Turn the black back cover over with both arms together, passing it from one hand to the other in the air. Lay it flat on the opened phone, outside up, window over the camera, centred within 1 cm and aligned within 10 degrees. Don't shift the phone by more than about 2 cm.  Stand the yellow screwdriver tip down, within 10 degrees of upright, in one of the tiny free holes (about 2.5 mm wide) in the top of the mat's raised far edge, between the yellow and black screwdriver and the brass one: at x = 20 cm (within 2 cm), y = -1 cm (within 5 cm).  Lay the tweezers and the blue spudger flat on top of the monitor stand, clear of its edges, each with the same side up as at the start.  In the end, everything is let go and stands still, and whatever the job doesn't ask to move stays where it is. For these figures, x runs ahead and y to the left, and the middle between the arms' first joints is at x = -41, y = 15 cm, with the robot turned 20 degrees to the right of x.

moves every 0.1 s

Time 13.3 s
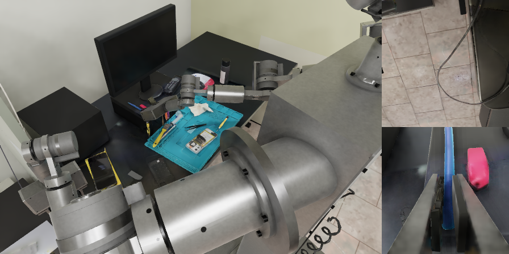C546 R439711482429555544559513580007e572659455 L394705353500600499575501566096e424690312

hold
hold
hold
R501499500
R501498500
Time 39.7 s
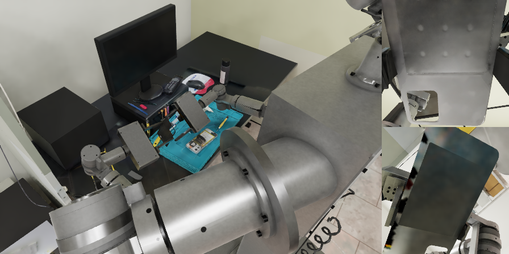C546 R474696435426513434555569453095e593680439 L473686427577508563445458573072e478690332

R512491493458508495500e510506478
R510495498469505496500e507504484
R506498500482503498500e504502492
R502499500493501499500e502501497
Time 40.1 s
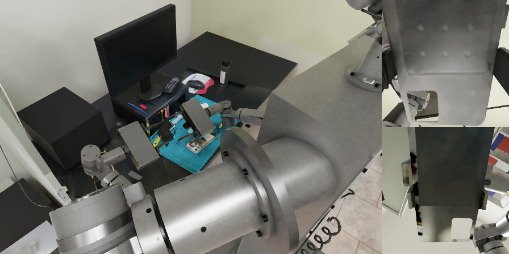C546 R477694434422491438553543427095e596681433 L473686427577508563445458573072e478690332

hold
hold
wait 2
R490500493e495496499
R473499477e487489498
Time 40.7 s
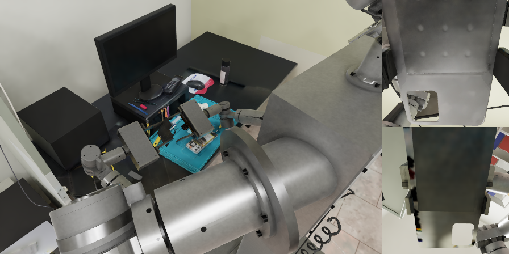C546 R473694431422491438553542427095e595680433 L473686427577508563445458573072e478690332

R471496473e486488497
R487497485e493494498
R498499496
hold
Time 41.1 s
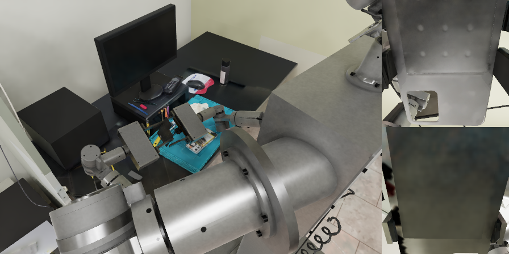C546 R468693426422491438554542427095e592678432 L473686427577508563445458573072e478690332

hold
hold
R500500500501500500460
R500500500501500500460
R500500500500500500460
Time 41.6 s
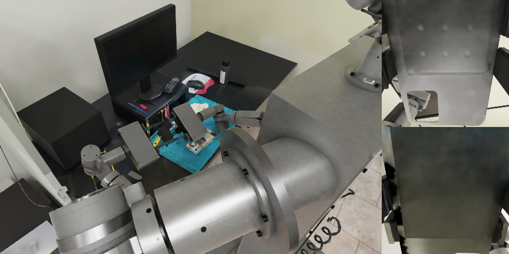C546 R468693426422491438553543427073e592678432 L473686427577508563445458573072e478690332

R500500500500500500460
R500500500500500500460
hold
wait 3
L500500500500500500524
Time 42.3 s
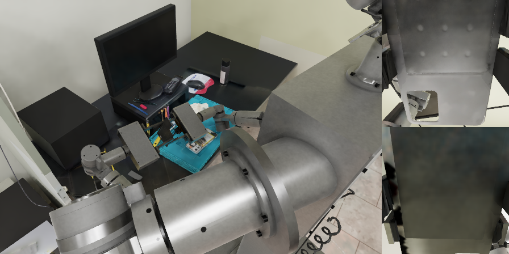C546 R468693426422491438553542427073e592678432 L473686427577508563445458573081e478690332

L500500500500500500524
L500500500500500500507
hold
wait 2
L496499496
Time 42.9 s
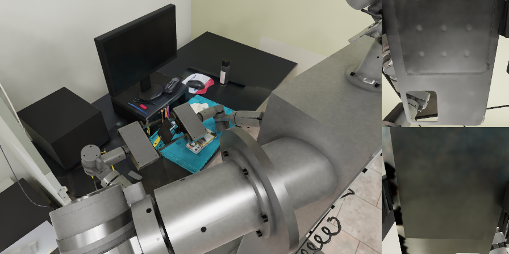C546 R468693426422491438553543427073e592678432 L473686427577508563445458573096e478690332

L491497493
L489497492
L492498494e486507489
L482484486e477508488
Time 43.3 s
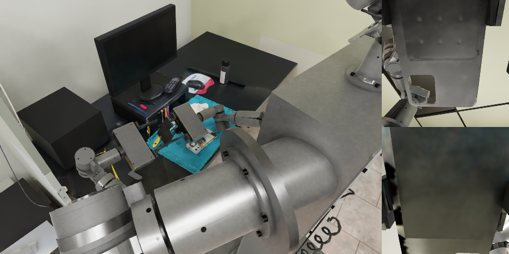C546 R468693426422491438553543427073e592678432 L468684423577508563445458572096e473692330

L471472475
L468463475
L469459477
L470459477
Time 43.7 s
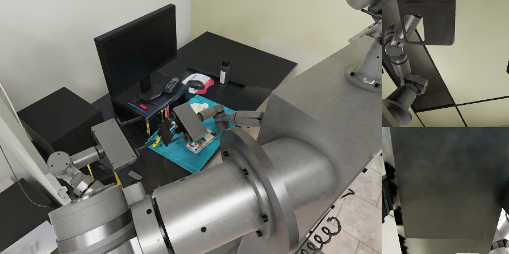C546 R468693426422491438553543427073e592678432 L456668412578508563446458573096e462692331

L470459478e465495506
L477469484e470496503
L484480489
L493490494
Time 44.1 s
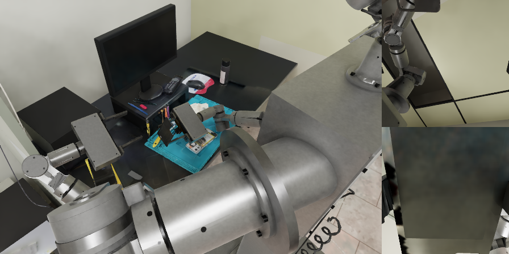C546 R468693426422491438553543427073e592678432 L447656406577508563445458573096e452691333

L498497499
hold
hold
R500500499e500500501
R501500496501497498490e499500503
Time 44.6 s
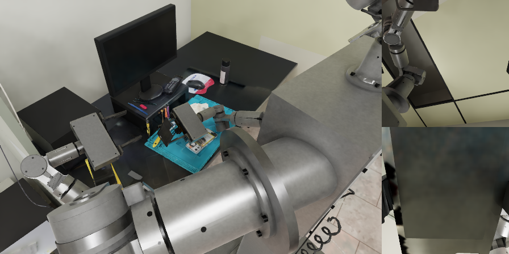C546 R468693425423492437554542428073e592678432 L447656406577508563445458572096e452690333

R503500493503494496490e498500506
R505501492505493494490e498500508
R507504490506491491490e499501510
R510507489507490489490e498500513
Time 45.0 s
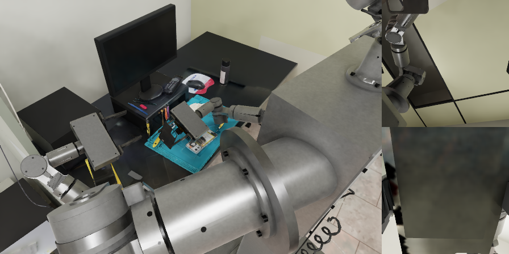C546 R471695421431505428568540438073e591678436 L447656406577508563445458573096e452690333

R512510490509490486490e498500514
R515515492511490484490e498500517
R518520496513491482490e498500519
R520525501514493479490e498500520
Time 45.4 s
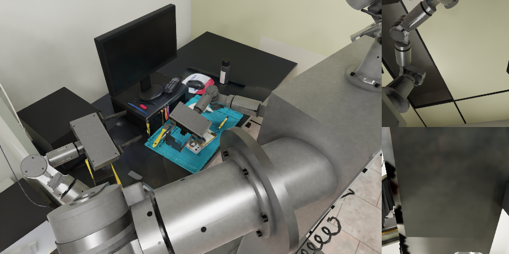C546 R478702418447534422585528454073e590678443 L447656406577508563445458573096e452690333

R522529507516496478490e498499521
R524531513518498477490e499499522
R526533520519501477490e499499523
R526533527520504478490e500499523
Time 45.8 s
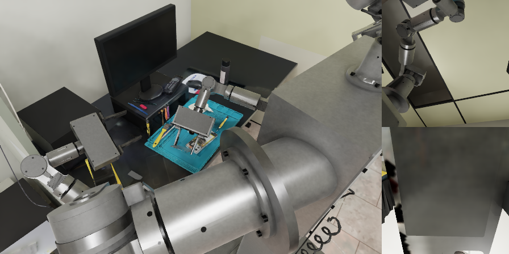C546 R489716424466569436591507459073e590678452 L447656406577508563445458573096e452690333

R527532532521506479490e500498524
R527529537522508480490e501497524
R526526541521509483490e501497522
R525522542520510485490e502497521
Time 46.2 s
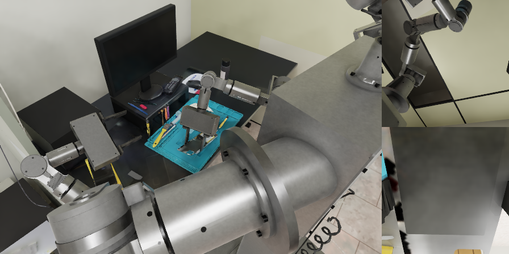C546 R501728440484592465585495448073e590677461 L447656406577508563445458573096e452690333

R523518540519511487490e502497519
R520514538518510490490e502498517
R517510534516509493490e503498515
R514507528512508495490e503498513
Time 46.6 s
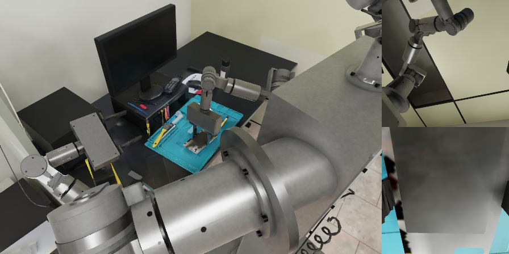C546 R509734455494599491576499435073e591676468 L447656406577508563445458573096e452690333

R511505520509505496490e502498509
R506503512505503498490e501499505
R502501504e500500502
hold
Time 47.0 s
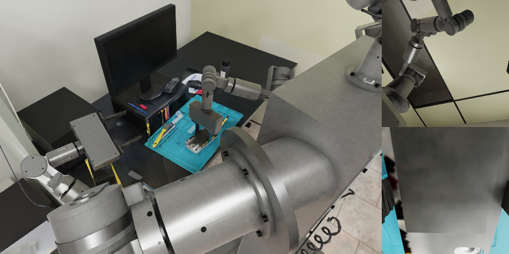C546 R511734460496600497573501432073e592675470 L447656406577508563445458573096e452690333

hold
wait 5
R500502500
R500504500
R500504500
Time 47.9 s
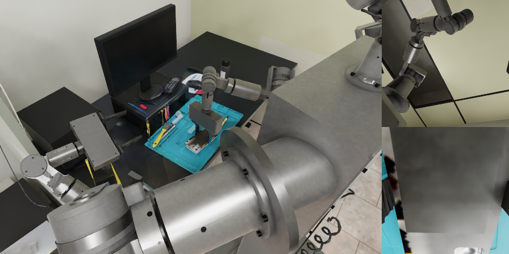C546 R511736459496600497573501431073e592676470 L447656406577508563445458573096e452690333

R500504500
R500503500
hold
R500500500500499500520
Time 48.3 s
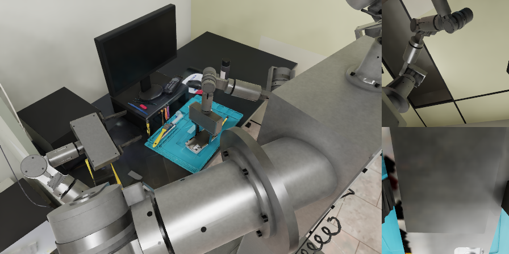C546 R512736460496600497573501431076e592676470 L447656406577508563445458573096e452690333

R500500500500499500520
R500500500500500500512
hold
hold
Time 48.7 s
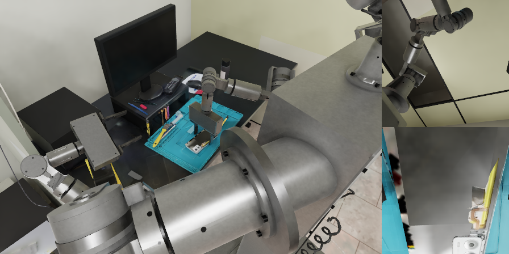C546 R512737460496600497573501432092e592676470 L447656406577508563445458573096e452690333

hold
R502479500500500500460
R504458500500500500460
R510454500501500500461
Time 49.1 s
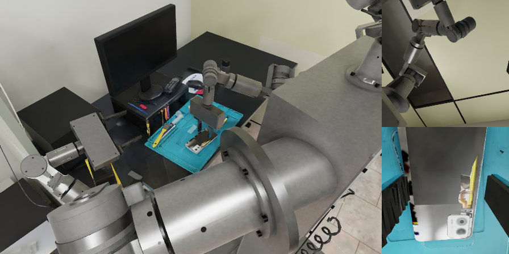C546 R514725459497600497573500432048e591674472 L447656406577508563445458573096e452690333

R517456500501500500473
R511475501500500501490
R502494501
hold
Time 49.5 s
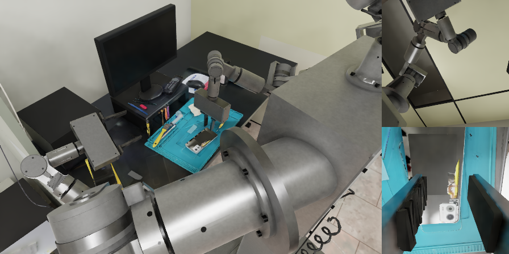C546 R517717459496600498573501432030e592674475 L447656406577508563445458573096e452690333

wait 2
R502504503498499500500e504502503
R508514510493496501500e515507512
R517524520488493502500e530513523
R525530529485492504500e543516530
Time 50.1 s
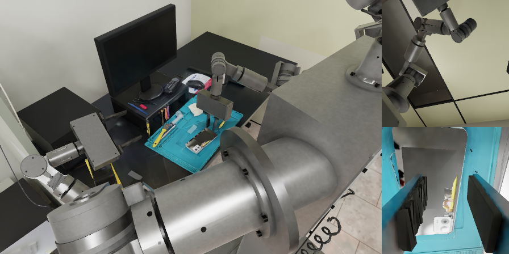C546 R522724465494599484579495438030e601677481 L447656406577508563445458573096e452690333

R530530536484492508500e553516533
R533526542484493510500e559514534
R533519545487495512500e559509531
R530512544490498513500e555506525
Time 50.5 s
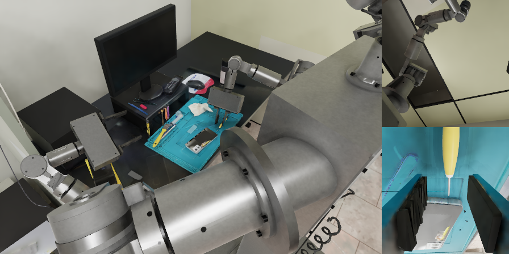C546 R534733482480590462585497448030e623682494 L447656406577508563445458573096e452690333

R525506537493500510500e544502519
R517503524497500506500e527500511
R507501510e511500504
R501501502
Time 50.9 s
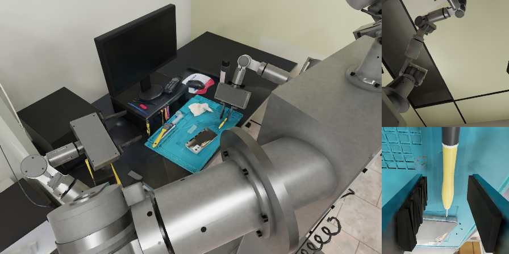C546 R540734490473587458585501448030e634682498 L447656406577508563445458573096e452690333

R500500500
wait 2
R500501500
R500502500
R500502499
hold
